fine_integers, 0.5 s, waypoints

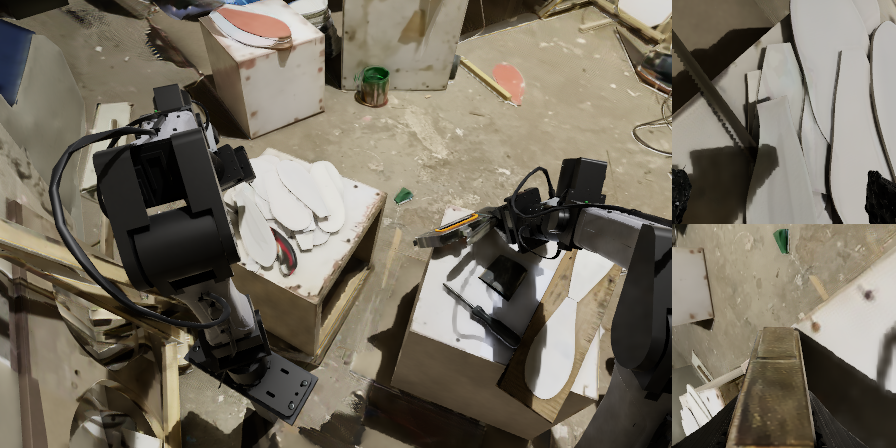R 456 -27 43, 40 57 -72, -41 -59 -70, 25. L 246 440 82, 43 7 -90, 71 -64 29, 86. Camera -124 4 704, 51 28 -81, 48 -87 0
45591,-2718,4296,-22789,7183,-2906,2459,24634,44026,8176,26643,12682,6453,8600

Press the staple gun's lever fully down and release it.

45868,-1451,4343,-22249,6739,-2987,0,25104,44697,7754,25794,13681,6799,8600
